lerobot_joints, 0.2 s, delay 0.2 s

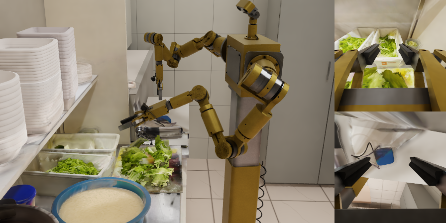R joints -54 34 89 -113 74 136 44, 364 -462 89, -1 1 -100, 0 -100 -1, 91. L joints 59 98 -53 -109 31 89 -34, 592 227 193, 90 -13 -42, -14 -99 0, 51. Camera 556 1836 842, -10 -93 -34, -99 10 0
{"right_j1.pos": -54.0, "right_j2.pos": 34.3, "right_j3.pos": 88.6, "right_j4.pos": -113.1, "right_j5.pos": 74.2, "right_j6.pos": 135.7, "right_j7.pos": 43.9, "right_grip.pos": 100, "left_j1.pos": 58.6, "left_j2.pos": 97.5, "left_j3.pos": -52.6, "left_j4.pos": -109.2, "left_j5.pos": 31.1, "left_j6.pos": 89.2, "left_j7.pos": -34.1, "left_grip.pos": 56}

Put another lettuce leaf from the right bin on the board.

{"right_j1.pos": -54.0, "right_j2.pos": 34.3, "right_j3.pos": 88.6, "right_j4.pos": -113.1, "right_j5.pos": 74.2, "right_j6.pos": 135.7, "right_j7.pos": 43.9, "right_grip.pos": 100, "left_j1.pos": 59.1, "left_j2.pos": 97.4, "left_j3.pos": -49.4, "left_j4.pos": -109.9, "left_j5.pos": 33.3, "left_j6.pos": 92.5, "left_j7.pos": -37.2, "left_grip.pos": 55}
